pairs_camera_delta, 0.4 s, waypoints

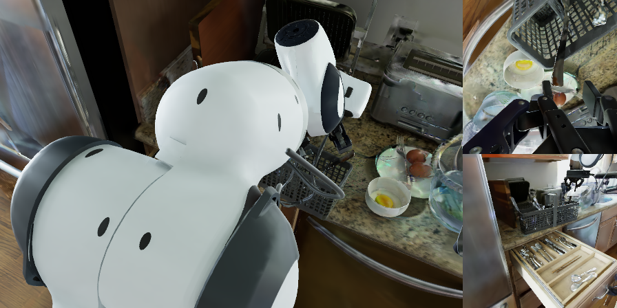R 237 -27 864, 39 47 79, -23 -78 58, 38. Camera 866, 0 -66 -75

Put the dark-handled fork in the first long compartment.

position x=+38 y=+31 z=+58 rotation rx=+4.5 ry=+3.9 rz=+4.2 grip=-1
